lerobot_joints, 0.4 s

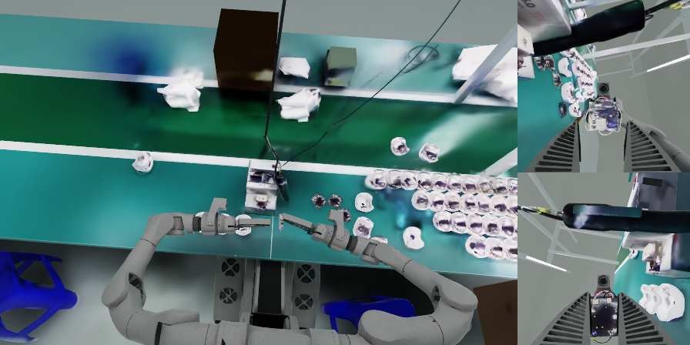R joints -34 -75 -97 -103 124 -20 52, 420 -36 181, 29 96 5, 16 1 -99, 35. L joints 74 56 26 -89 -97 61 -49, 395 35 178, 8 -100 0, -17 -1 98, 62. Camera 35 57 1306, 45 2 -89, 7 -100 2
{"right_j1.pos": -34.0, "right_j2.pos": -75.3, "right_j3.pos": -96.8, "right_j4.pos": -102.9, "right_j5.pos": 124.1, "right_j6.pos": -19.7, "right_j7.pos": 52.3, "right_grip.pos": 29, "left_j1.pos": 74.4, "left_j2.pos": 55.6, "left_j3.pos": 26.1, "left_j4.pos": -89.3, "left_j5.pos": -96.9, "left_j6.pos": 60.8, "left_j7.pos": -49.1, "left_grip.pos": 52}

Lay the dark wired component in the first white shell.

{"right_j1.pos": -34.0, "right_j2.pos": -75.1, "right_j3.pos": -97.0, "right_j4.pos": -102.6, "right_j5.pos": 124.5, "right_j6.pos": -19.5, "right_j7.pos": 52.3, "right_grip.pos": 21, "left_j1.pos": 75.2, "left_j2.pos": 55.1, "left_j3.pos": 25.2, "left_j4.pos": -91.2, "left_j5.pos": -99.0, "left_j6.pos": 60.3, "left_j7.pos": -44.9, "left_grip.pos": 52}
